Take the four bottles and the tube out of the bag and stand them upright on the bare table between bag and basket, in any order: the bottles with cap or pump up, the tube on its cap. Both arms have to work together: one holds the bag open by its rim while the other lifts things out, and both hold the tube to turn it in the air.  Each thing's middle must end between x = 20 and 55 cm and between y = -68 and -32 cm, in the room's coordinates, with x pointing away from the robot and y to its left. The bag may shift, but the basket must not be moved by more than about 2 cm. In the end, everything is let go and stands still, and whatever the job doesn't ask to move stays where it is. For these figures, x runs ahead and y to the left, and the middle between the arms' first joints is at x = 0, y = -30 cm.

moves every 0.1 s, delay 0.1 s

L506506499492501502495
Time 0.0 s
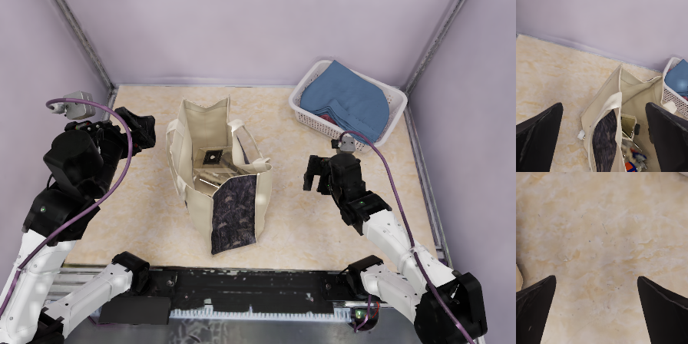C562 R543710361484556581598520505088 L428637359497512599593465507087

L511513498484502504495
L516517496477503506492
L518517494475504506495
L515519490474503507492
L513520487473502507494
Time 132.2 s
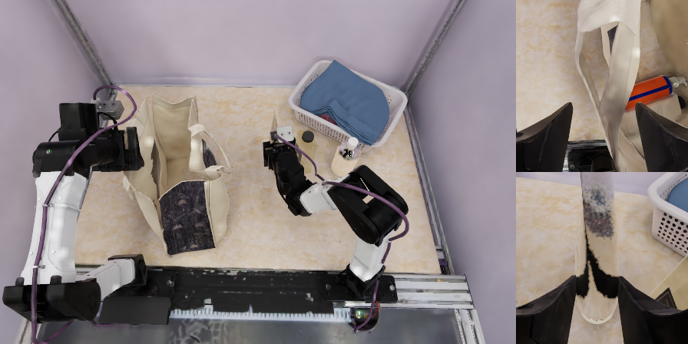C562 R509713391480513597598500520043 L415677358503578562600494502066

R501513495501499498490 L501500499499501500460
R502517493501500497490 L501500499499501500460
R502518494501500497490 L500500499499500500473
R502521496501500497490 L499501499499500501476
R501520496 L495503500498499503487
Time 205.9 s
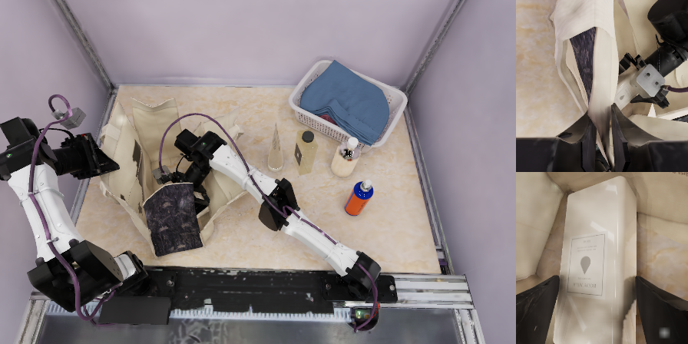C562 R438731343442554439445529578080 L405678356533567566591459496013

R507510494498500493490
R507510494498500493490
R508510494498500493490
R507510494498500493490
R507510495498500493490
R507510495498500494490
R507510495498500494490
R507510495498500494490
R507510495498500494490
R506510496498500494490
R506510496498500494490
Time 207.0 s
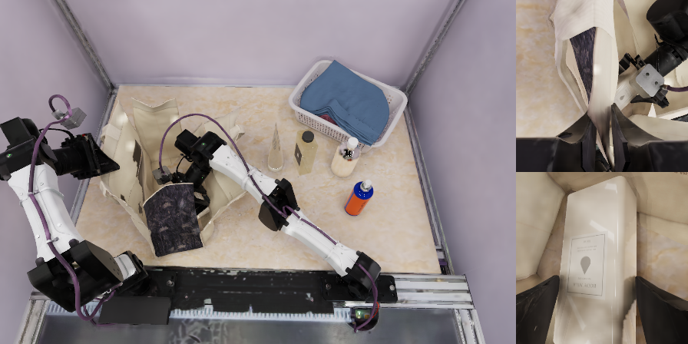C562 R438731343443554438445530578080 L405678356534567566591459496013

R506510496498500494490
R506510496498500494490
R506510496498500494490
R506509496498500495490
R506509496498500495490
R505509497498500495490
R505509497498500495490
R505509497498500495490
R505509497498500495490
R505509497498500495490
R505509498498500495490
R505509498498500496490
R505509498498500496490
R504509498499501496490
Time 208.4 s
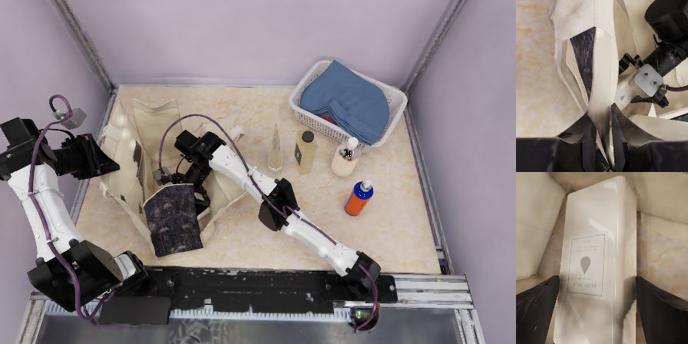C562 R438731342443554438445531577080 L405678356534567565591458495013

R504508498499501496490
R504508498499501496490
R503508499499500496490
R502508500499500497490
R500507501
R498506503500501499490
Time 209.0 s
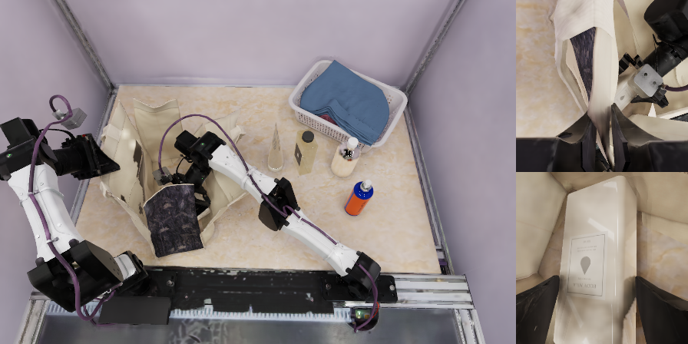C562 R439732342444554437445532577080 L405678355534567565591458495013

R496505504501501500490
R496505504501501502490
R496504504502501503490
R497504503502501504490
R499504502502501505490
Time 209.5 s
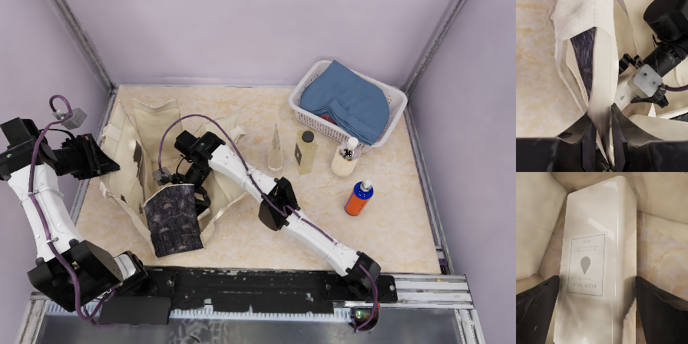C562 R439732342444554437445532577080 L405678355534567565591458495013

R501504500502500505490
R503505499503501506490
R504505498503501506490
R505506498503501506490
R504506499503502506490
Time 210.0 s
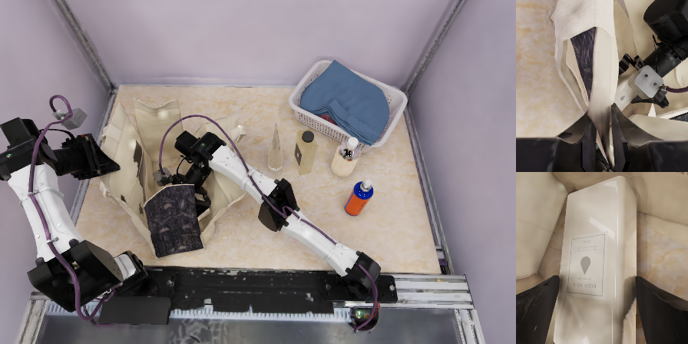C562 R439732341444554437443531576080 L405678355535567565591458495013

R504506500503502505490
R503506500503503505490
R503506500503503505490
R503506501503503505490
R503506501503504505490
